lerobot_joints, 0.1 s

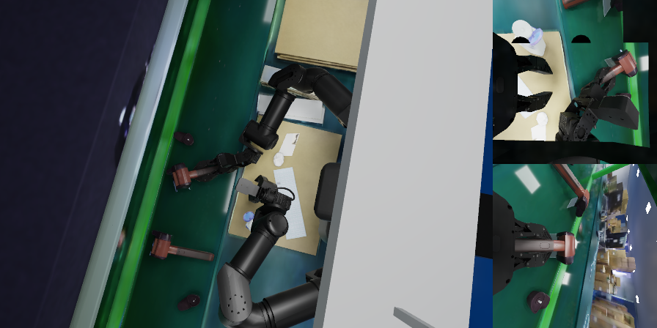R joints -62 -46 104 -105 -71 -10 -37, 538 -30 49, 79 44 -42, 49 -87 0, 31. L joints 68 153 59 -144 162 -20 63, 288 -19 116, 24 -13 -96, -20 -98 8, 50. Camera 297 104 1308, 4 -17 -98, -98 -22 0
{"right_j1.pos": -62.0, "right_j2.pos": -45.7, "right_j3.pos": 103.9, "right_j4.pos": -105.3, "right_j5.pos": -71.3, "right_j6.pos": -9.6, "right_j7.pos": -36.9, "right_grip.pos": 28, "left_j1.pos": 68.0, "left_j2.pos": 153.0, "left_j3.pos": 58.8, "left_j4.pos": -143.6, "left_j5.pos": 162.0, "left_j6.pos": -20.4, "left_j7.pos": 63.0, "left_grip.pos": 47}

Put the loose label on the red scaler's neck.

{"right_j1.pos": -62.0, "right_j2.pos": -45.7, "right_j3.pos": 103.9, "right_j4.pos": -105.3, "right_j5.pos": -71.3, "right_j6.pos": -9.6, "right_j7.pos": -36.9, "right_grip.pos": 0, "left_j1.pos": 75.9, "left_j2.pos": 158.9, "left_j3.pos": 64.5, "left_j4.pos": -141.3, "left_j5.pos": 167.7, "left_j6.pos": -29.8, "left_j7.pos": 67.9, "left_grip.pos": 46}
